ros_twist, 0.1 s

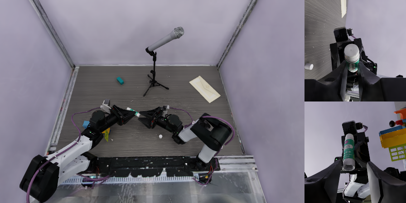R 233 29 163, 53 85 0, -31 19 -93, 44. L 241 78 179, 66 -73 -19, 13 -14 98, 18. Camera -145 -3 951, 51 -3 -86, -2 -100 2

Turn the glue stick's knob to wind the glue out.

right_twist: {linear: {x: 0.023, y: -0.161, z: 0.001}, angular: {x: 0.01, y: 0.01, z: -0.30}}
right_gripper: {position: 0.044}
left_twist: {linear: {x: -0.011, y: 0.000, z: -0.006}, angular: {x: 0.00, y: 0.00, z: 0.00}}
left_gripper: {position: 0.000}
